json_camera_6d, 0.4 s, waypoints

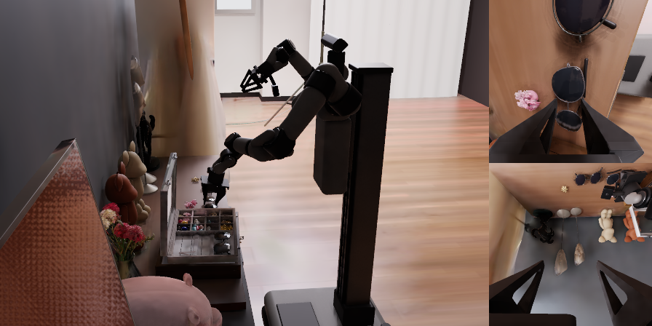R -2 -295 2088, -78 61 14, 8 32 -94, 89. L -127 146 1981, -22 90 38, 97 15 21, 39. Camera 838, 0 -94 -34
{"right": {"position": [-0.002, -0.295, 2.088], "rotation": [0.620, 0.726, 0.298, 0.079, 0.320, -0.944], "gripper": 0.089}, "left": {"position": [-0.127, 0.146, 1.981], "rotation": [-0.132, -0.414, 0.900, 0.966, 0.149, 0.210], "gripper": 0.039}}

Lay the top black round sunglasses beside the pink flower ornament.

{"right": {"position": [-0.002, -0.295, 2.088], "rotation": [0.620, 0.726, 0.298, 0.079, 0.320, -0.944], "gripper": 0.089}, "left": {"position": [-0.127, 0.146, 1.981], "rotation": [-0.132, -0.415, 0.900, 0.966, 0.150, 0.210], "gripper": 0.056}}
